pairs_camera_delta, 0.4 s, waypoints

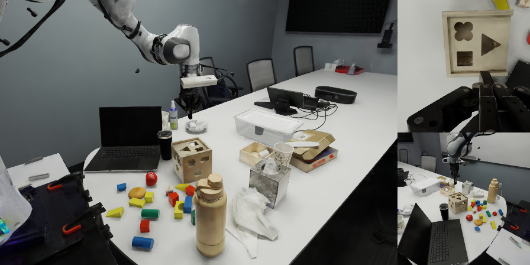R -36 -70 960, 1 91 42, -92 18 -35, 0. Camera 635, -1 -90 -44

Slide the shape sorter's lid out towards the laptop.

position x=+21 y=+58 z=+54 rotation rx=+0.9 ry=-2.2 rz=-1.2
